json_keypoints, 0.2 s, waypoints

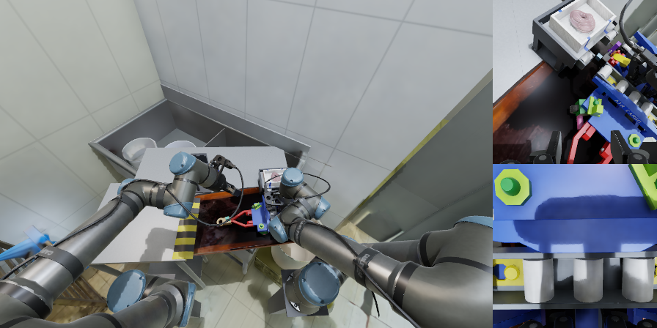R 303 -246 81, -1 1 -100, 100 6 0, 22. L 347 -34 236, 19 -54 -82, -67 -68 29, 48. Camera -92 -51 951, 63 -4 -77, -4 -100 2
{"right": {"points": [303.7, -246.5, 200.6, 282.3, -247.1, 80.7, 323.8, -244.4, 80.5]}, "left": {"points": [324.9, 30.2, 334.8, 324.4, -57.5, 246.1, 370.2, -11.2, 226.2]}}

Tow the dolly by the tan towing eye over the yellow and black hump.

{"right": {"points": [314.9, -244.4, 194.1, 304.1, -244.6, 74.2, 324.0, -243.4, 74.1]}, "left": {"points": [324.6, 29.9, 334.8, 324.3, -57.7, 246.0, 370.1, -11.3, 226.2]}}
